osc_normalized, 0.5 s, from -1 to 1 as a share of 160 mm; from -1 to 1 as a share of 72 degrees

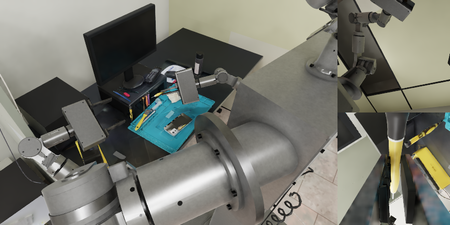R 530 -49 202, 56 78 -28, -55 9 -83, 8. L 443 254 332, 0 -100 -9, 91 -4 42, 96. Camera -153 475 958, 53 -44 -72, -63 -78 1

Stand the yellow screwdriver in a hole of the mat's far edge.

[0.192, 0.214, 0.164, -0.088, -0.244, -0.017, 1.00, 0.000, 0.000, 0.000, 0.000, 0.000, 0.000, -0.99]
